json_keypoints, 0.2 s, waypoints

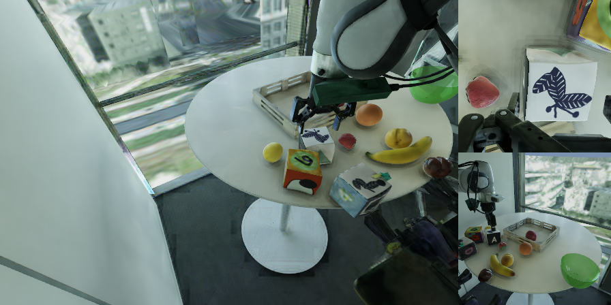R 499 143 96, -1 1 -100, 39 92 0, 88. Camera 156 509 496, 68 -22 -70, -41 -91 -12
{"arm": {"points": [499.3, 141.9, 215.9, 477.5, 93.1, 95.7, 519.8, 192.3, 96.1]}}

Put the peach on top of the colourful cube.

{"arm": {"points": [479.6, 102.8, 254.1, 458.0, 53.1, 134.2, 500.9, 152.2, 133.9]}}
